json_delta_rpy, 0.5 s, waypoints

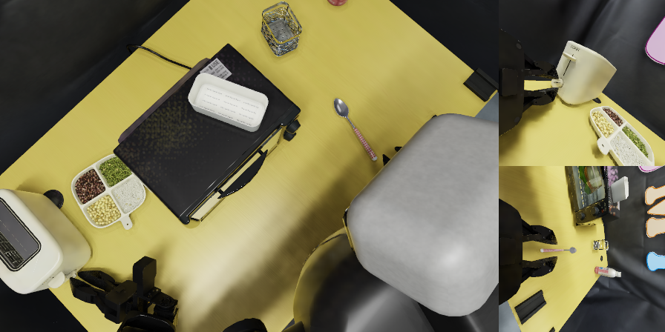R 160 -235 114, 84 3 -54, 4 -100 0, 31. L 266 561 48, 73 63 -28, 15 -54 -83, 21. Camera 167 145 1001, 15 -8 -99, -48 -88 0

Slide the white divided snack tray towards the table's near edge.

{"right": {"position": {"x": 0.3, "y": -0.1, "z": 0.0}, "rotation": {"roll": 0.1, "pitch": 0.0, "yaw": 0.4}}, "left": {"position": {"x": -19.4, "y": -48.1, "z": 20.4}, "rotation": {"roll": -7.9, "pitch": 2.6, "yaw": 0.5}, "grip": 0.24}}
